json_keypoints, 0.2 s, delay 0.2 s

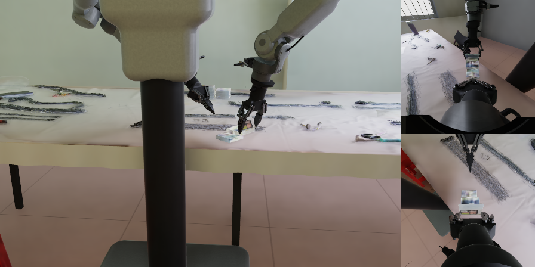R 164 -260 51, 18 21 -96, 77 -64 0, 78. L 269 -135 83, -49 -59 -64, -77 64 0, 0. Camera -1217 -235 465, 95 9 -30, 10 -100 0
{"right": {"points": [142.3, -285.8, 166.0, 126.1, -228.8, 50.6, 201.4, -292.0, 50.7]}, "left": {"points": [328.5, -64.6, 159.5, 261.6, -129.0, 82.8, 277.0, -141.8, 82.8]}}

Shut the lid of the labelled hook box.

{"right": {"points": [159.5, -261.4, 160.5, 146.5, -206.1, 45.3, 215.6, -266.5, 45.0]}, "left": {"points": [312.1, -83.2, 171.4, 244.6, -146.9, 94.7, 259.8, -159.9, 94.7]}}
